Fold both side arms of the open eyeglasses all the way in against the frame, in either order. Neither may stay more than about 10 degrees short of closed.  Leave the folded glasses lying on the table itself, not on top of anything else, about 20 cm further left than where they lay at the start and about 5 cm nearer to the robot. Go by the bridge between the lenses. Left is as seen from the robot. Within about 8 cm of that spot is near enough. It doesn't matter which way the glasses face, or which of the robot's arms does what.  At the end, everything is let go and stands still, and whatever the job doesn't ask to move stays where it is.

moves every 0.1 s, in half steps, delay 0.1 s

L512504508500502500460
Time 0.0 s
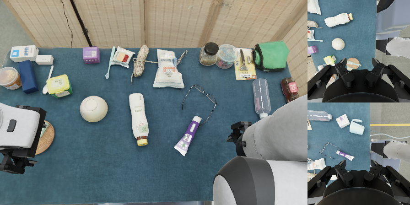C568 R550634267500600498495498400085e545547150 L424630276500600502495502400085e419547157

L527508515500504500460
L549516529501506498460
L559518536501506498463
L558518537501508498472
L556518536501508498482
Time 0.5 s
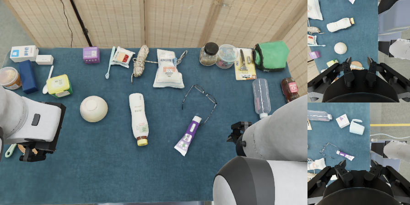C568 R550634267500600498495498400085e545547150 L435634282500600503489503401045e419544164

L558518537503506497491
L562520535503508500500
L540512524
L539510526501504498500
L545512531501506498500
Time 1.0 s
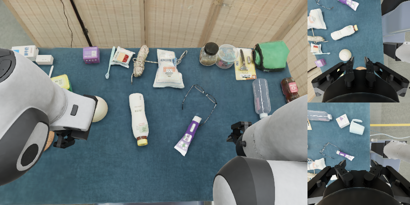C568 R550634267500600498495498400085e545547150 L447637289501600505483505402036e420541175

L565522538501508498500
L544516525
L537510524501504498500
L543510527501508498500
L565522538501510498500
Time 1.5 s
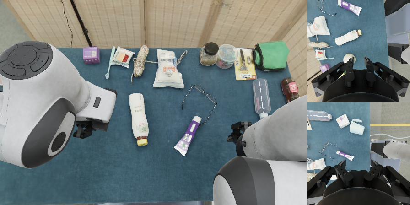C568 R550634267500600498495498400085e545547150 L460641297502600506477507403036e423539186

L544518528
L536512526501504498500
L544510528503506500500
L565520538503508500500
L543518527
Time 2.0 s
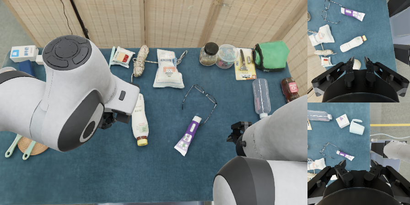C568 R550634267500600498495498400085e545547150 L474646304504600507471508405036e426539197

L536510526501504498500
L542510528501508498500
L565520538501510498500
L543520527
L536512526503504500500
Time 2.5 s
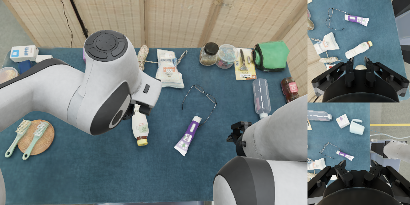C568 R550634267500600498495498400085e545547150 L484650311505600508466509406036e430541209

L543510530503506500500
L565520538503508500500
L543518527
L536512526501504498500
L543510530501508498500
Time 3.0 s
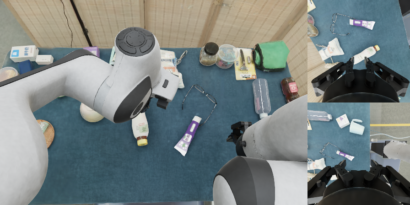C568 R550634267500600498495498400085e545547150 L495653318506599510461511409036e434545220

L564522540501510498500
L543520527
L536512526503504500500
L544510528503506500500
L565522538503508500500
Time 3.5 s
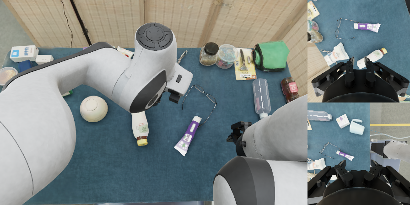C568 R550634267500600498495498400085e545547150 L508657325508599511455514412036e439550229

L543520527
L535512527500506500500
L543510530502508501500
L565524538501508498500
L544522525
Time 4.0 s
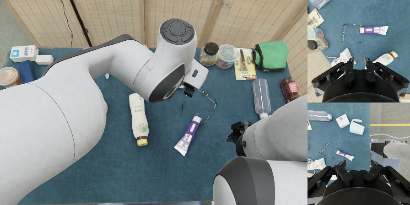C568 R550634267500600498495498400085e545547150 L522662333509599511449515415036e444558238

L533514526502504501500
L539510531502508501500
L566524537503510500500
L544522525
L533516526502504501500
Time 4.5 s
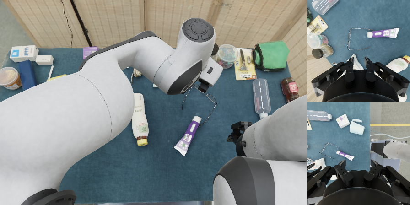C568 R550634267500600498495498400085e545547150 L533668339511599512445516418036e452568247

L540514530500506500500
L562528538501510498500
L544526525501506498500
L530520523502504501500
L527518524502506501500
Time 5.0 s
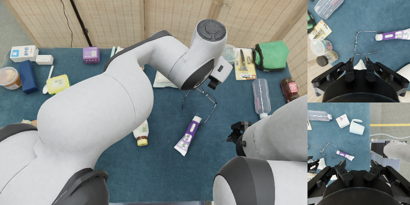C568 R550634267500600498495498400085e545547150 L543672346512598513440518422036e458580253

L539530526503508500500
L533532520
L520514517502504501500
L509510511
L506518505
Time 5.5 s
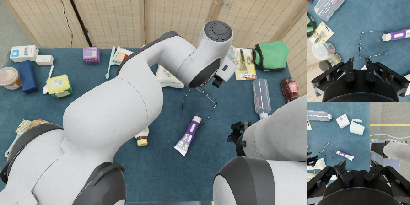C568 R550634267500600498495498400085e545547150 L549677350513598513437518425036e462589255

L503522503501502498500
L503516505
L502512504
L500514503500502500500
L503516503
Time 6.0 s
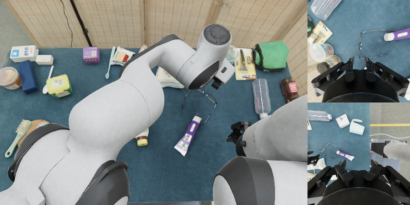C568 R550634267500600498495498400085e545547150 L550682350513598513436519426036e463592256

L503510503
L502504504
hold
hold
hold
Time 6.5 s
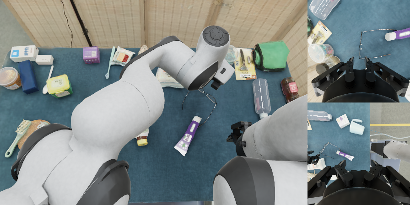C568 R550634267500600498495498400085e545547150 L550683351514598514436519426036e463593256

hold
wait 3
L501512498500502500500
L504522498502504501500
L508534499
L509536502500502500500
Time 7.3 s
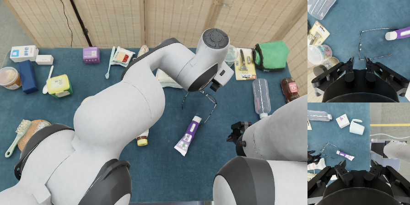C568 R550634267500600498495498400085e545547150 L551687350513598514434519427036e464595257

L504522501
L502516504
L503514503
L503520503
L503514503
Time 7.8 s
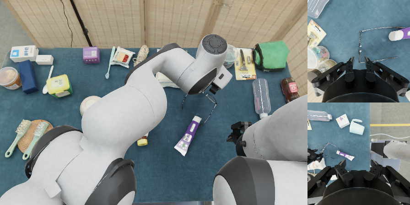C568 R550634267500600498495498400085e545547150 L551693351513598513434518427036e465600258

L503506503
L503506503
L502516501
L502514501
L502506504500502500487
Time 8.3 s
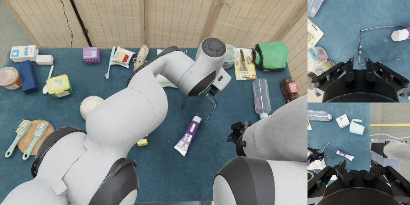C568 R550634267500600498495498400085e545547150 L552696351513598513434518427036e466603258

L503502503502502501487
L502504501500500500467
L501504498501500498476
L499500502501500498478
L497500500500500500486
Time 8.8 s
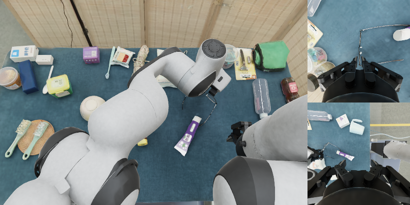C568 R550634267500600498495498400085e545547150 L552696351513598514433519428010e466604258

L498500499500500500495
hold
hold
R505502510500500503460 L497488497
R510504522500500506460 L495476496497500500496
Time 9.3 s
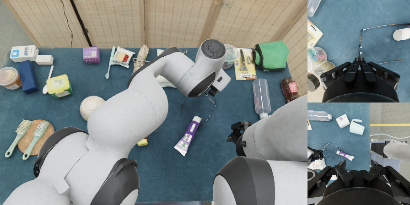C568 R550634267500600499495499400083e545546152 L552696351513598514433519428004e466603258

R520510547499500510460 L489452491493492502496
R528512562499500513460 L486436483490486502496
R522508548501500508460 L491452486496490502496
R522506545501498508460 L478468473494482500496
R519506551501498511460 L463480463492472501496
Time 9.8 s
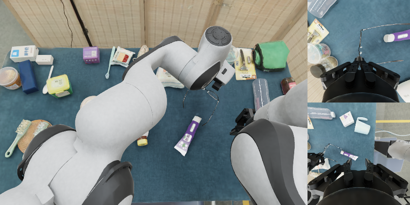C568 R555636279492600499496499400038e547541166 L549684348511599510441514420004e463592256

R523510552499500513461 L465474467492478501496
R526514555498500511470 L463470463494478500496
R520508557501498511479 L460486455492472501496
R519506551501498511487 L462494459493478502496
R525512554501500511500 L462486462494478500496
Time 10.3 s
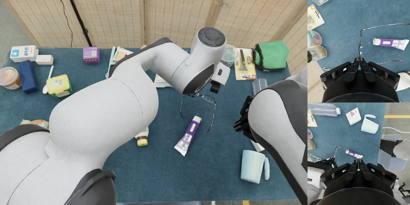C568 R561639293481598499496498400001e550539181 L538679338507600505460507408004e458578251

R524510555499500513500 L460486457494472500496
R522506551501500511500 L463492457494478500496
R523510552498498511500 L460490460496476502496
R521510555499498513499 L459492456493470502496
R520508550501500511499 L463494460495478503496
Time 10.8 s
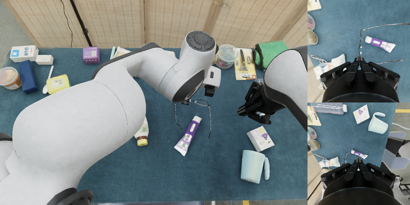C568 R567641305471596499497498400001e551540198 L528677328505600500484501401004e453567245

R525512554501500511499 L469488465497478500496
R521510555501498514499 L471492467496472502496
R522508551499498513499 L472496468496478502496
R525516554498500511499 L485494481499476502496
R520514557501500514499 L494496489499470502496
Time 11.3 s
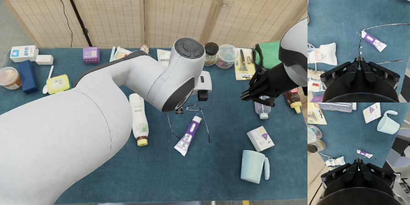C568 R572645318462592499497498400001e554545216 L521674320503600498506498400004e450560239

R518510550501498511499 L494500492499478502496
R519518551499498513499 L497498495498468499496
R515518556500500516499 L501498498498452499496
R515516553501500514499 L501500498500462500496
R509532548500498516499 L505500497499452502496
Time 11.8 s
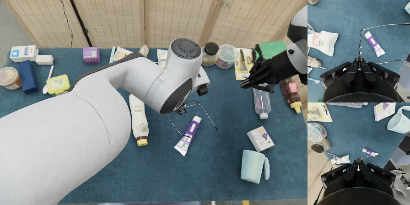C568 R576649331452588499498498400001e557552229 L519674319503600498535497407004e450559237

R492536546500498518499 L503500500499432502496
R494532540500498516499 L500500500499448502496
R490534521501500511499 L504498498499462502496
R476522503501500508499 L503498500499464502496
R470524498501500508499 L502498501499468502496
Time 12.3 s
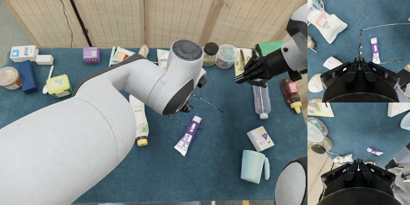C568 R573657338440580499499498400001e561562241 L519674319503600498576497435004e452559236

R479528503 L504498498500474500496
R487522502502500504499 L503500500500480500496
R490514502502500504499 L503500500500486500496
R490512502 L503500500498488499496
R493514502500500503499 L503500500500490500496
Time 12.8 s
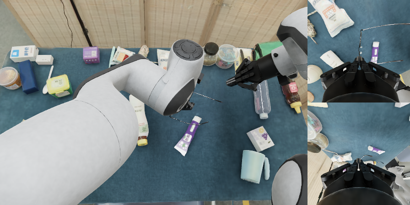C568 R569662339437578499499498400001e561562242 L520674319503600498586496449004e453559235

R490514502 L502500501500490500496
R490512502502500504499 L503500500500490500496
R493510502 L503500500500492500496
R497506500
hold
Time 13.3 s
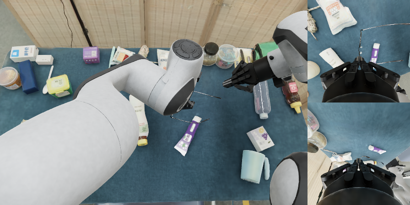C568 R567665339436577499499498400001e561563243 L520674319503600498589497456004e453559235

hold
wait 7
R492514503499498502499
R483528507
R471548512499496502499
R466558515
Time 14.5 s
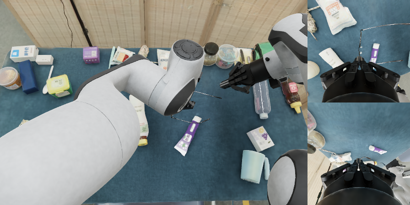C568 R564670340435576498501498400001e561565244 L520674319503600498590497456004e454559235

R474542512498496499499
R471532493
R466522475
R460518455502502504499
R462512443502504507499
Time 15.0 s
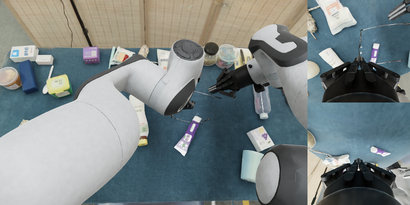C568 R554679336434575496503497400001e559566245 L520674319503600498590497456004e454559235

R465502443501508511499
R458500450501508511499
R443504469501508511499
R436504479501510511499
R436502497501510511499
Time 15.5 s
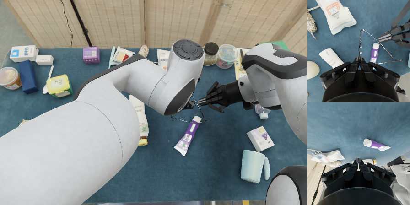C568 R542679326427568502495497400001e556560240 L520674319503600498590497456004e454559235

R440502508502508513499
R457500516502506510499
R475502513500504506499
R502498504500502500499
R515490498500500497499
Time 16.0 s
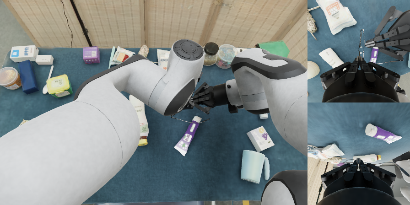C568 R533680327422563506491498400001e555558237 L520674319503600498590497456004e454559235

R539468483498502490499
R553446472496506486499
R551426457498514485499
R539424446499520486499
R514452432499524489499
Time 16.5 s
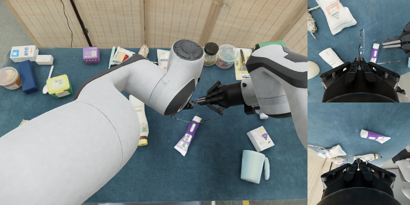C568 R544666320430571512481499402001e554550225 L520674319503600498590497456004e454559235

R498474429498528490499
R489494445497522495499
R485498447500524494499
R483498446498528496499
R485502444500524494499
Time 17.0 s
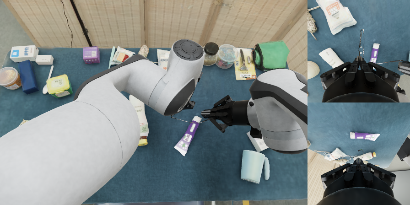C568 R543662305439575527458499409001e550541204 L520674319503600498590497456004e454559235

R479512448500522497499
R483524456500526497499
R484532452500522497499
R483542474501514498499
R490554505503510503499
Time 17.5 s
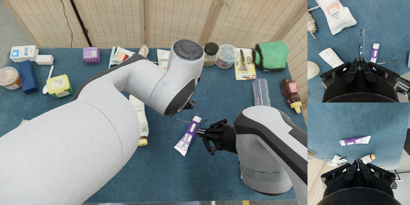C568 R538668293447576537442500419001e548539194 L520674319503600498590497456004e454559235

R494560510502506501499
R497540534503502503499
R499512565506500505499
R504510581508498509499
R512514574506494511499
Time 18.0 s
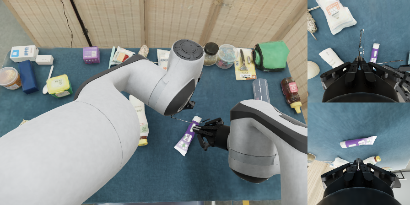C568 R538677301446574540440500420001e548541206 L520674319503600498590497456004e454559235

R508502570508494512499
R495498567508492512499
R487502542506494508499
R484506531505496507499
R481500528505498507499
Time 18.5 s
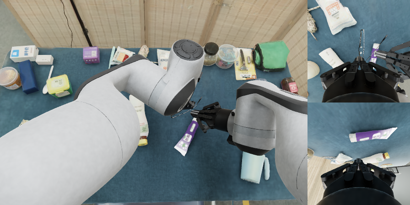C568 R537679315438567541444500417001e550547221 L520674319503600498590497456004e454559235

R477498533505496507499
R484504528503496505499
R491502516
R491500513
R489498512502500501499
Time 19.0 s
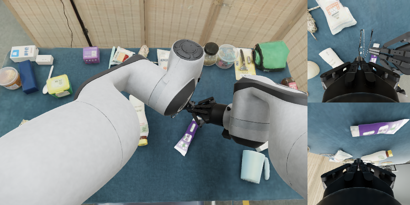C568 R533679321434563542446500416001e550549226 L520674319503600498590497456004e454559235

R487500512502498504499
R487502512
R488502514
R489500512502498501499
R492500509
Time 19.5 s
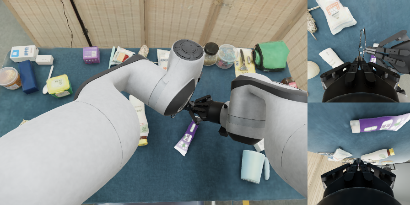C568 R530679323432561541448499415001e549550227 L520674319503600498590497456004e454559235

R499500504
hold
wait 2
R514486493498500496499
R530474484497500492499
R545456476491502486499 L496500502
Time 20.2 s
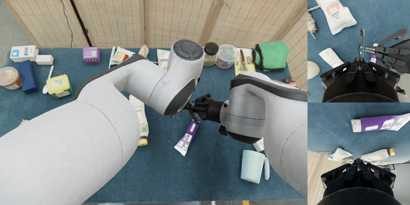C568 R533677322434563541448500415001e549548224 L520674319503600498590497456004e454559235

R548452473489500485499 L493500502502500504496
R547454477489500485499 L492502503
R543452490489500485499 L486502507505500510496
R544450501489500482499 L482504511508498512496
R540446509490500484499 L478504513509498514496
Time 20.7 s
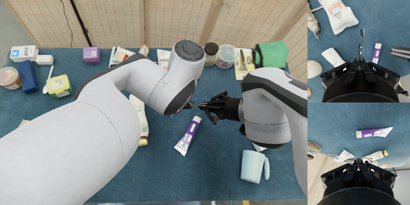C568 R545664319444575535447500415001e550543212 L517675320497600501590503456004e454559235

R539446513489500485499 L474508515510500516496
R541450514489500485499 L466510518511500520496
R535452517489500488499 L469510518511500520496
R525462511492500491499 L471522518513500519496
R520474507494500492499 L467538519513500522496
